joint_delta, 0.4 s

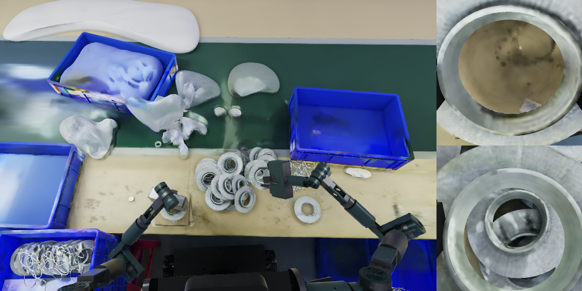R joints -58 45 51 -115 58 70 -54, 465 -208 130, 38 47 -80, 88 7 46, 71. L joints -103 -93 139 -114 -10 124 -35, 368 205 68, 0 0 -100, -33 -94 0, 71. Camera 77 13 1282, 43 -2 -90, -5 -100 0

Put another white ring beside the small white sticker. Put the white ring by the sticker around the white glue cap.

R573695462580476624660495 L516508381473532521396496
